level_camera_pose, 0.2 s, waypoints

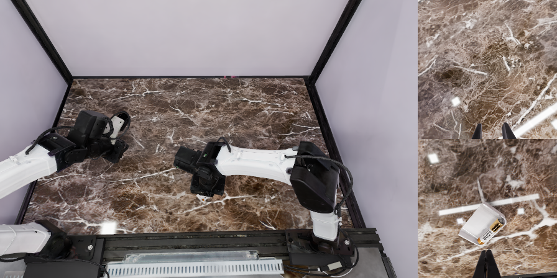R 11 787 274, -4 100 -2, 99 3 -16, 0. L -268 702 401, 27 81 51, 88 0 -47, 21. Camera 838, 2 85 53, 100 -2 0
R503697318496600498599503484000 L433676350527581551588500453021

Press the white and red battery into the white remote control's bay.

R504702319500600500599500487000 L433676350527581551588500453020
